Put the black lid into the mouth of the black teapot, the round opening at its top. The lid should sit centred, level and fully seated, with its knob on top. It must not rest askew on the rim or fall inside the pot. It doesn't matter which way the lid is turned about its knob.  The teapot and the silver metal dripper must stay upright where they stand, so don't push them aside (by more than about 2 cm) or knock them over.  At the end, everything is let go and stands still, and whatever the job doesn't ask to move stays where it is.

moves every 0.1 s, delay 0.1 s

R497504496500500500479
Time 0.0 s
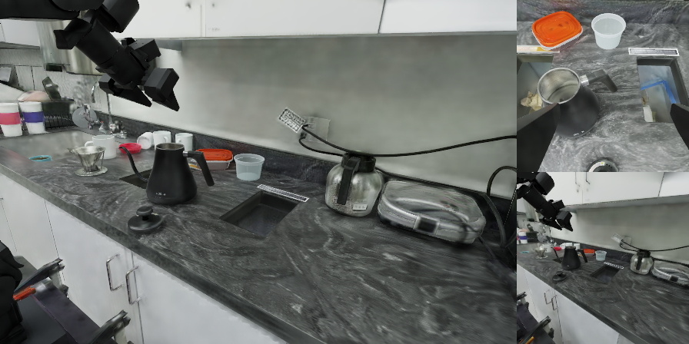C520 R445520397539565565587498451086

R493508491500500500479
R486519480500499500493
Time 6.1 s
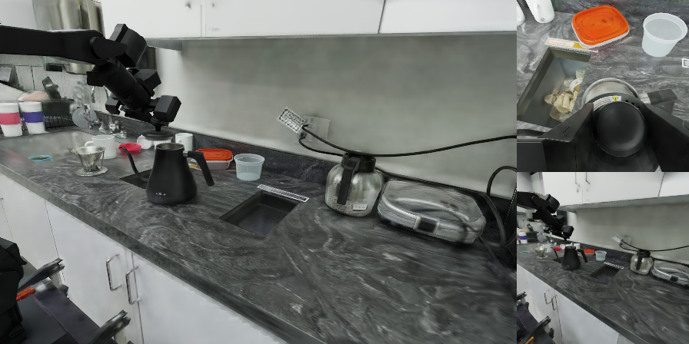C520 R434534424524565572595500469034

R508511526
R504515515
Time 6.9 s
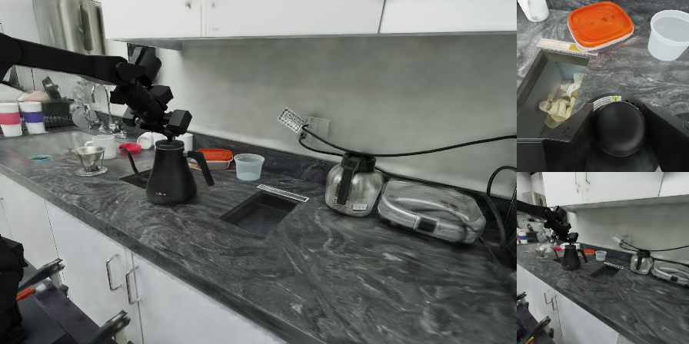C520 R436544431524565572595500469034

R500504500
R500503499
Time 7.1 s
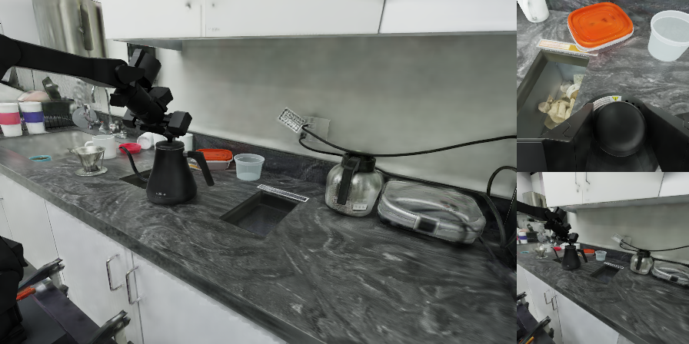C520 R437544432524564573595500469034

R500503500
R500503500
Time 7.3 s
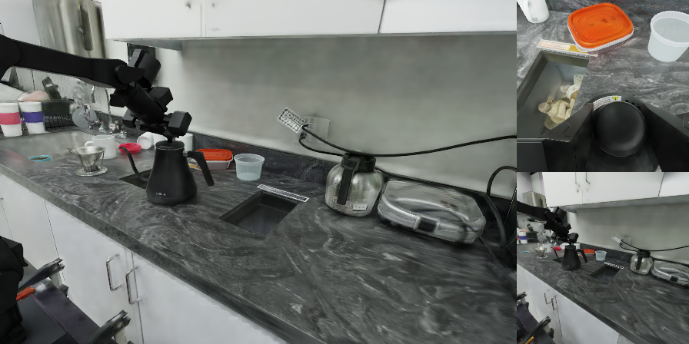C520 R437544432524564573595500469034

R500503500
R500503499
R500503499
R500502500
R500503500499500501533
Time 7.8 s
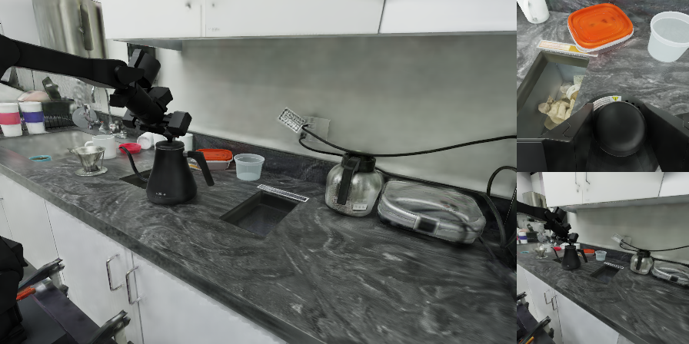C520 R437544431524564573595500469034

R500502500499499500533
R500502500499499500525
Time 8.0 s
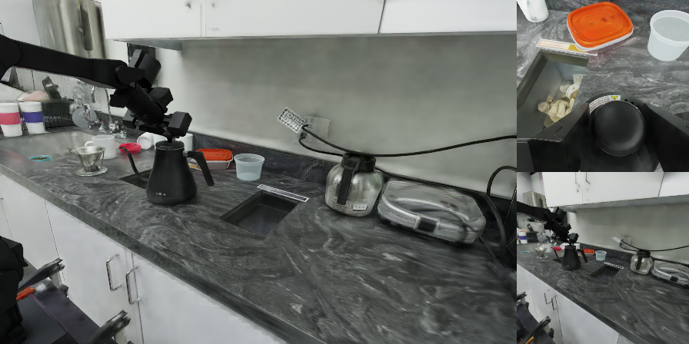C520 R437545431524565572595500469051

R501497501
R500497500
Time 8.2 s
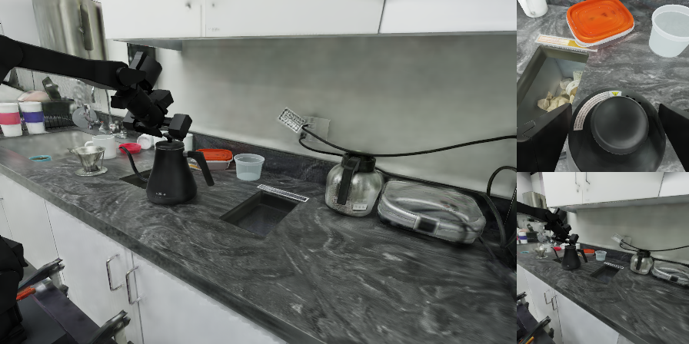C520 R437546431523566572595499469067

hold
hold
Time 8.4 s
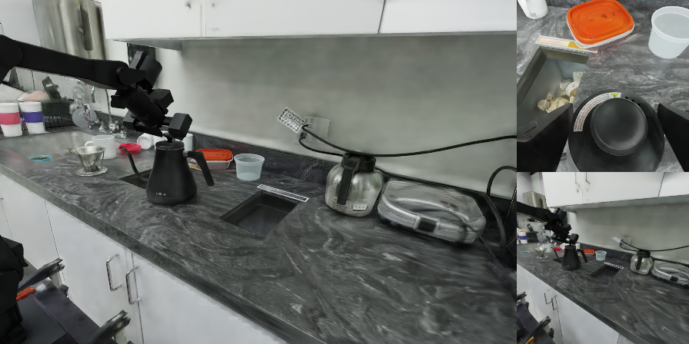C520 R437545431523565572595499469066

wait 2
R499495497
R498491494
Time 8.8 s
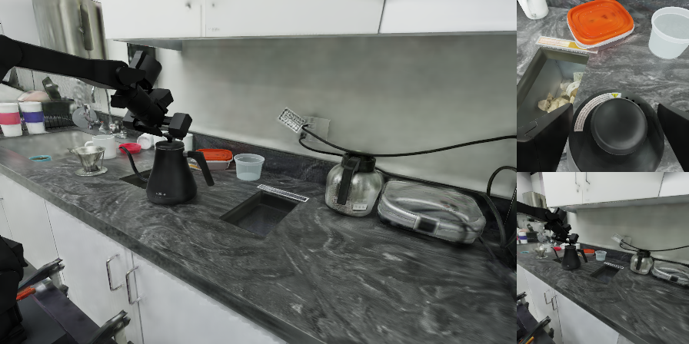C520 R437545431523565572595500470066

R494480484
R492475475
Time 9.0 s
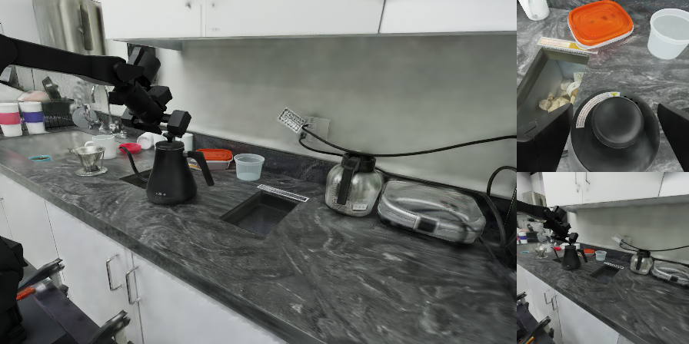C520 R436542429523565572595500470066

R491474469
R490476468
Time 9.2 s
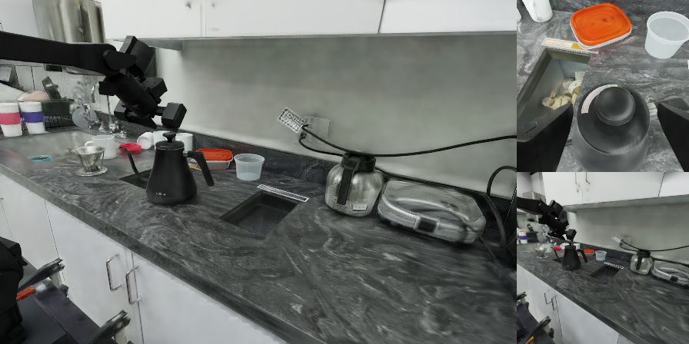C520 R434537424523565572595500470066

R492483475
R495489483
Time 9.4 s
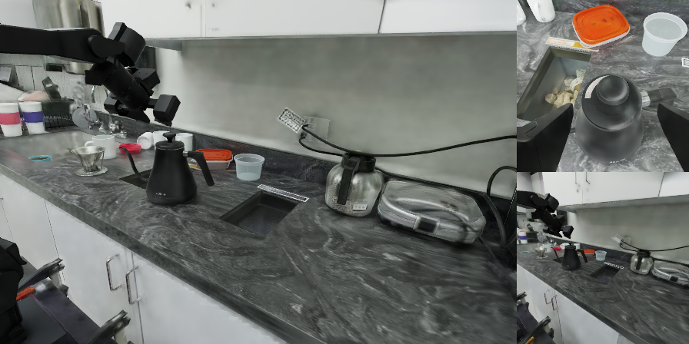C520 R432532417523565572595500470066

R497495493
R499498498
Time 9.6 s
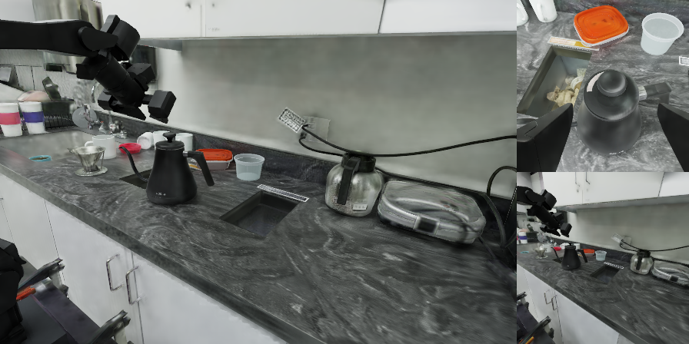C520 R432531415523565572595500470066

hold
hold
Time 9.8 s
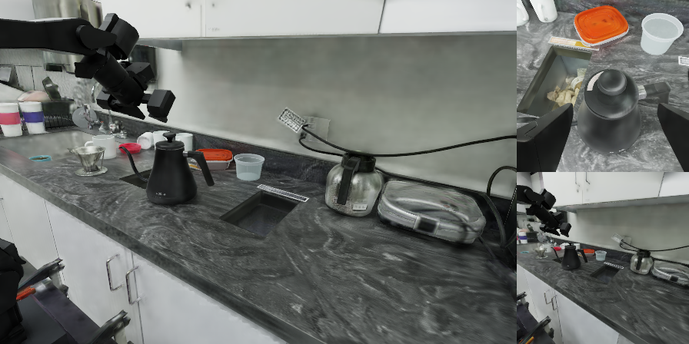C520 R431530415523565572595500470066

hold
hold
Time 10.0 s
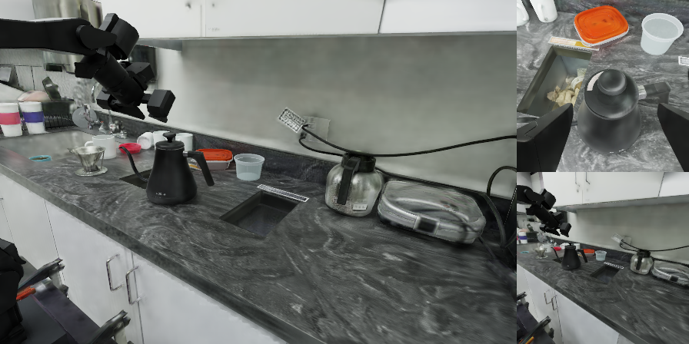C520 R431530415523565572595500470066

hold
hold
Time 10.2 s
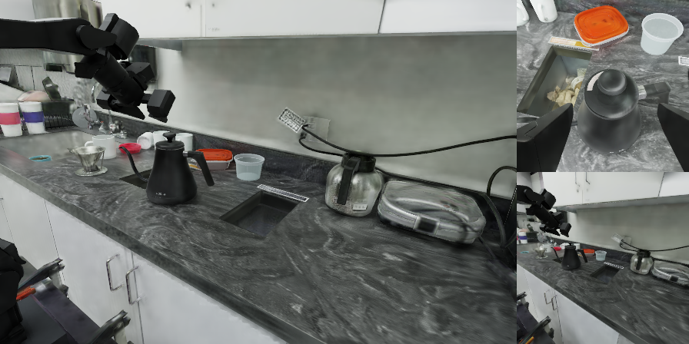C520 R431530415523565572595500470066

hold
hold
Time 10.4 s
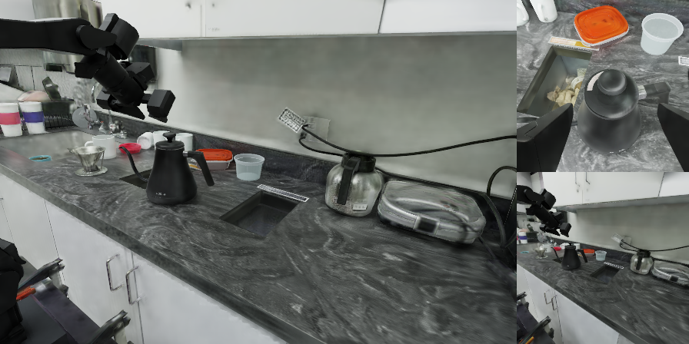C520 R431530415523565572595500470066

hold
hold
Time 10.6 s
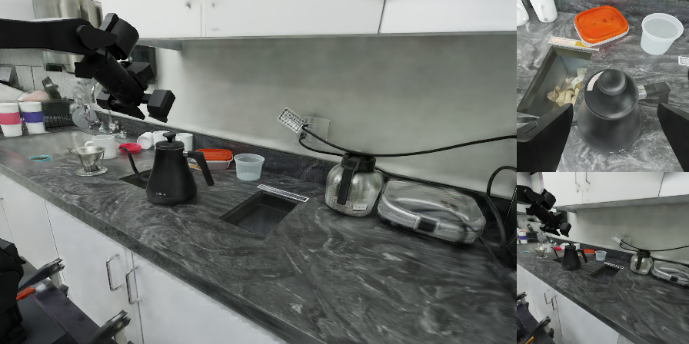C520 R431530415523565572595500470066

hold
hold
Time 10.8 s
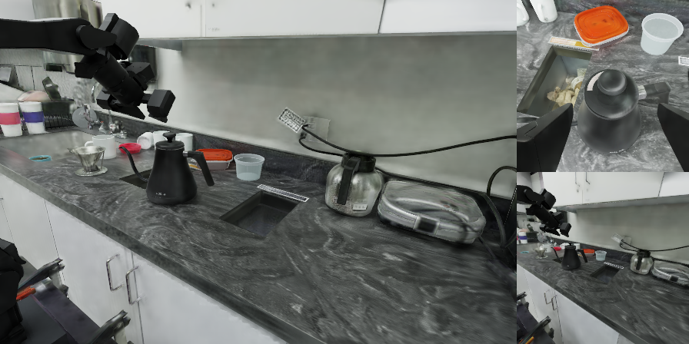C520 R431530415523565572595500470066

done
